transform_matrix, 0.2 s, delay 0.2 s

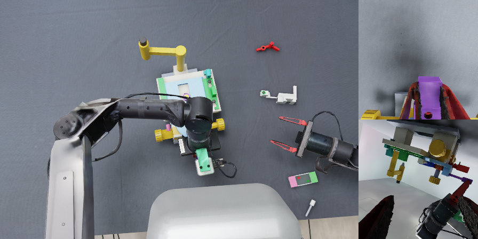R 345 -266 145, 47 86 -20, -87 40 -30, 63. L 305 -24 127, -25 -3 -97, -8 100 -1, 21. Camera 169 47 1035, 26 -3 -97, -10 -99 0
right matrix: 0.172 -0.866 0.470 0.345 -0.313 0.405 0.859 -0.266 -0.934 -0.295 -0.201 0.145; gripper: 0.063
left matrix: -0.966 -0.082 -0.246 0.305 -0.077 0.997 -0.030 -0.024 0.248 -0.010 -0.969 0.127; gripper: 0.021

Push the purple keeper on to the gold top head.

right matrix: 0.173 -0.866 0.470 0.345 -0.313 0.404 0.859 -0.266 -0.934 -0.296 -0.201 0.146
left matrix: -0.965 -0.085 -0.246 0.316 -0.080 0.996 -0.031 -0.024 0.248 -0.010 -0.969 0.126; gripper: 0.018
